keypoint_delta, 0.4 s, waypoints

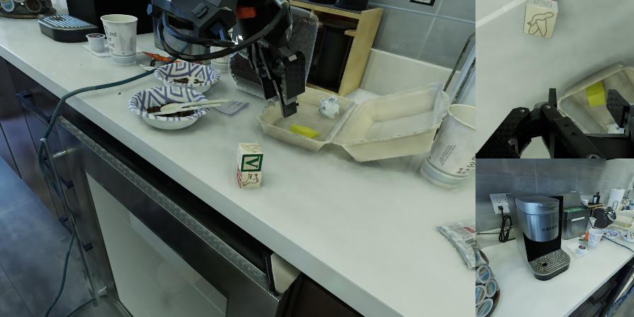R 80 190 437, 33 93 14, -36 -1 93, 57. Camera 299, 5 57 82, 100 -9 0

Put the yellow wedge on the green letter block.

R565520565494505513452506500
